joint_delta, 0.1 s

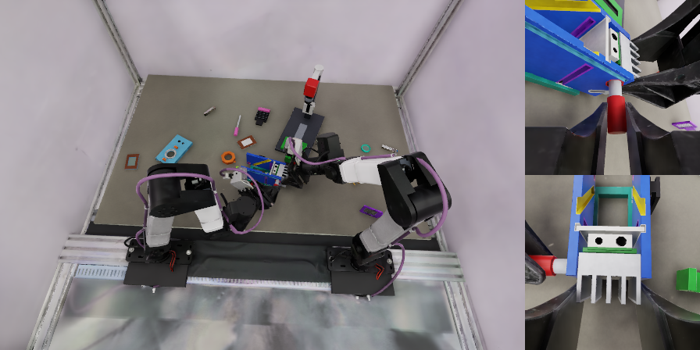R joints 23 90 35 9 -43 -33, 269 -76 49, 18 83 -52, 97 -24 -5, 50. L joints -72 112 22 75 -44 -60, 212 -35 59, 87 -45 -18, -17 -62 76, 18. Camera -192 -1 869, 49 1 -87, 4 -100 2

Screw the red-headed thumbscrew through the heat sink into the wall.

R500500500500500500486 L507502504500507502495
